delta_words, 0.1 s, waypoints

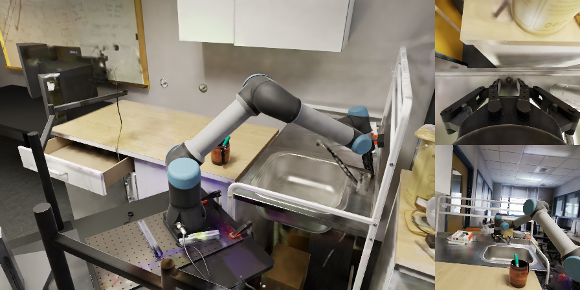R 682 724 1215, 31 94 -16, -45 0 -89, 41. Camera 748, 0 44 90, 100 0 0

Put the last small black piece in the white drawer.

R right 3 down 8 near 2 ccw 1 close 40
